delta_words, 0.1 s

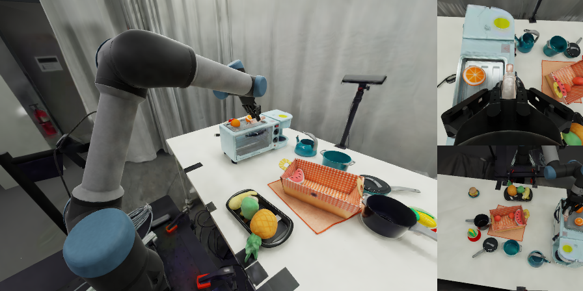R 174 298 834, 37 92 12, 45 -7 -89, 29. Camera 558, -5 48 88, 99 10 0

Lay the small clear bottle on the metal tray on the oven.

R left 36 down 7 away 39 ccw 1 close 29
